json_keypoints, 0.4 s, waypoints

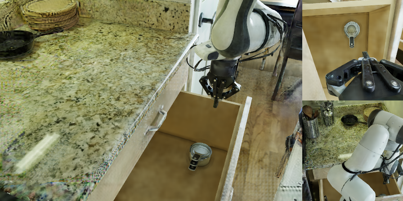R 372 -244 -142, -1 5 -100, -99 -12 1, 0. Camera 159 443 379, 45 -67 -59, -83 -56 0
{"arm": {"points": [374.0, -250.6, -22.5, 382.4, -242.8, -142.4, 362.5, -245.3, -142.2]}}

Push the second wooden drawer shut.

{"arm": {"points": [277.7, -283.8, -31.3, 275.1, -270.5, -151.0, 255.3, -273.0, -149.2]}}
